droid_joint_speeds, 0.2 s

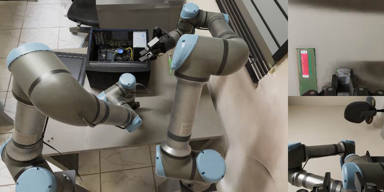R joints 76 -50 73 -21 -46 -91, 505 -108 351, -51 86 1, 0 0 -100, 40. L joints 34 -60 121 -150 -91 -56, 385 -28 19, -1 0 -100, 0 -100 0, 21. Camera -110 4 1079, 48 -11 -87, -12 -99 6

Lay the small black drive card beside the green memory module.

[0.00, 0.00, 0.00, 0.00, 0.00, 0.00, 0.53, 0.00, 0.00, 0.00, 0.01, 0.00, 0.00, 0.60]
